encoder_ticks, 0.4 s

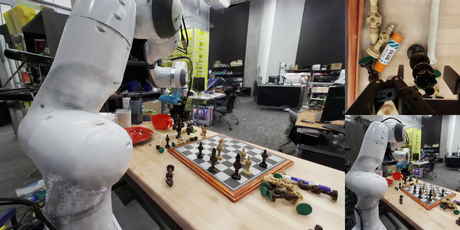R joints 14 23 17 -103 -8 126 34, 562 321 80, -1 0 -100, 0 100 0, 55. Camera -32 -309 361, 63 73 -25, 75 -66 -1
2205,2311,2247,879,1956,3484,2440,55

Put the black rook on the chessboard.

2208,2299,2244,868,1956,3487,2440,55
